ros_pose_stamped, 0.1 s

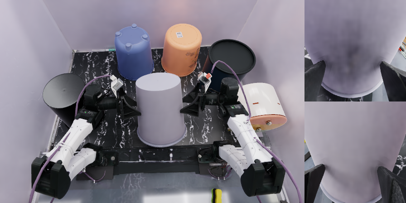R 189 -121 244, 17 98 -12, 83 -21 -52, 87. L 184 91 231, 15 -98 -11, -79 -19 58, 88. Camera -160 20 937, 47 0 -88, -2 -100 -1
right_pose: {position: {x: 0.1887, y: -0.1213, z: 0.2441}, orientation: {x: -0.682, y: -0.308, z: -0.373, w: 0.549}}
right_gripper: {position: 0.0867}
left_pose: {position: {x: 0.1838, y: 0.0908, z: 0.2313}, orientation: {x: 0.688, y: -0.289, z: 0.347, w: 0.568}}
left_gripper: {position: 0.0878}

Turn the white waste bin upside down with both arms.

right_pose: {position: {x: 0.1784, y: -0.1114, z: 0.2398}, orientation: {x: -0.603, y: -0.423, z: -0.448, w: 0.506}}
right_gripper: {position: 0.0857}
left_pose: {position: {x: 0.1785, y: 0.0799, z: 0.2411}, orientation: {x: 0.611, y: -0.397, z: 0.439, w: 0.526}}
left_gripper: {position: 0.0877}
